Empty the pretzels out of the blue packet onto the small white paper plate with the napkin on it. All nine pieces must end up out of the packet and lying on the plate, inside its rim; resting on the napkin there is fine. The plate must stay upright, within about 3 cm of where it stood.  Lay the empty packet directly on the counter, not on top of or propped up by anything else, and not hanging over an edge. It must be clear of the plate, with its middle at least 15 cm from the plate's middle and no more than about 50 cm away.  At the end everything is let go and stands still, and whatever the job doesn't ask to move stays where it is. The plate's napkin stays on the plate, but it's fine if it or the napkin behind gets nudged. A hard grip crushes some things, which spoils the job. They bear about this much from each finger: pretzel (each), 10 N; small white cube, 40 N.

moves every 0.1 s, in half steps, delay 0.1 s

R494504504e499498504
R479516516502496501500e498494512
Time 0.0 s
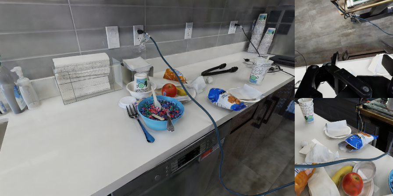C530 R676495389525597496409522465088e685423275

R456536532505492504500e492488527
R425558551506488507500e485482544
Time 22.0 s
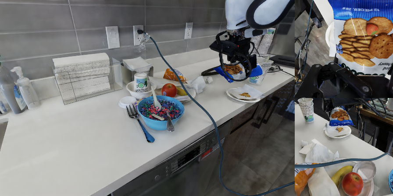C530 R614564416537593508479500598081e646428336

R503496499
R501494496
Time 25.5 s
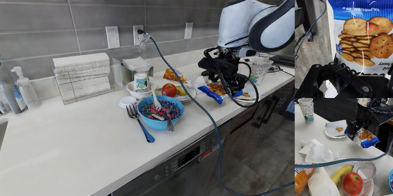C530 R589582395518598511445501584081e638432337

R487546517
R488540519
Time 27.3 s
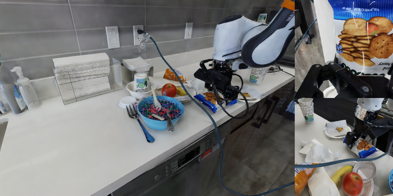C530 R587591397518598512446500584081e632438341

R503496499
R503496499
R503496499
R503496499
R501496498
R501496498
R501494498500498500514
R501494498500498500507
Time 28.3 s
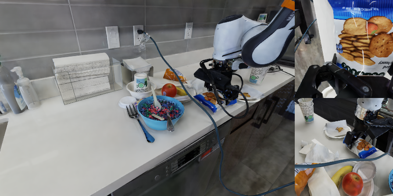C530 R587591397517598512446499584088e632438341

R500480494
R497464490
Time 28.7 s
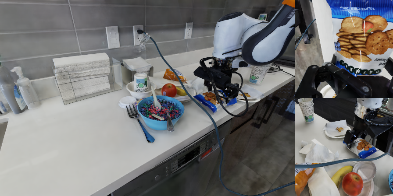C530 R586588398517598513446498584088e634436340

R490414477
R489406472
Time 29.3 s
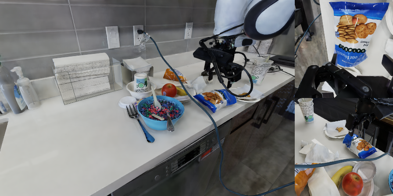C530 R582566397518597514446498584088e642428331

R504482478
R505504481494500500500
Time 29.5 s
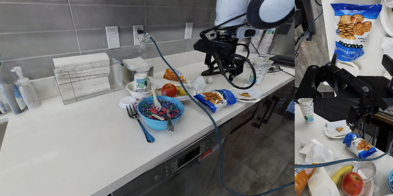C530 R582563396517597514446497584088e644426329

R505510482494500500500
R501508485494500500500
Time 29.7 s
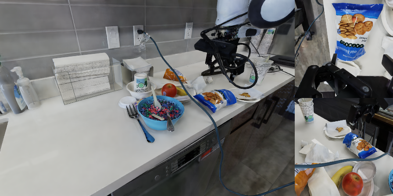C530 R583563395518597513446498584088e644426329

R500504489
R498502493
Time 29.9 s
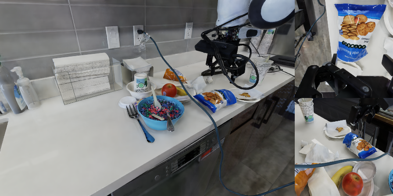C530 R583564394517598512446499584088e644426329

hold
hold
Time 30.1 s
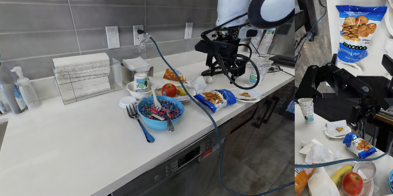C530 R582564394517598512446500584088e644426329

hold
hold
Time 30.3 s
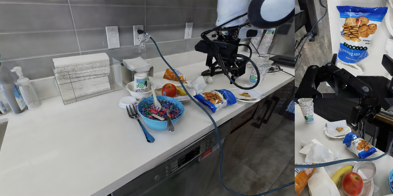C530 R583564393518598511446500584088e644426329

hold
hold
hold
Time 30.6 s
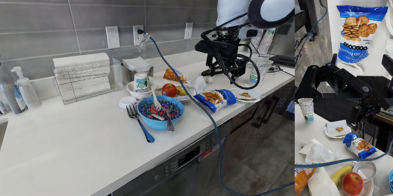C530 R583564394518598511446500584088e644426329

hold
hold
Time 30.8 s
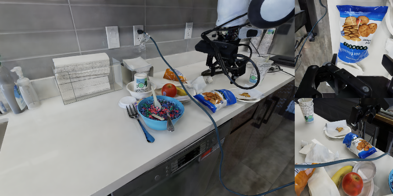C530 R583564394518598511446500584088e644426329

hold
hold
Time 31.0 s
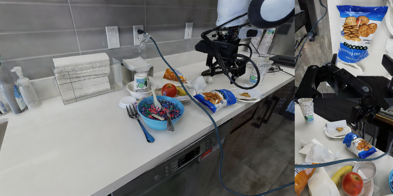C530 R583564394518598511446500584088e644426329

hold
hold
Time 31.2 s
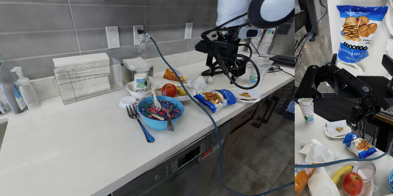C530 R583564394518598511446500584088e644426329

hold
hold
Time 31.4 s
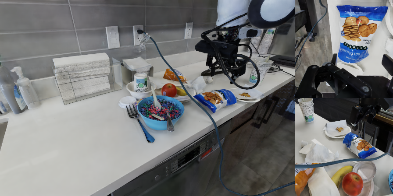C530 R583564394518598511446500584088e644426329

hold
hold
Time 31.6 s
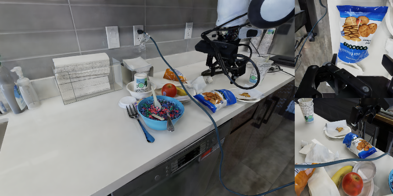C530 R583564394518598511446500584088e644426329

hold
hold
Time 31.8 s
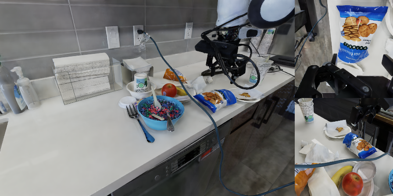C530 R583564394518598511446500584088e644426329

done
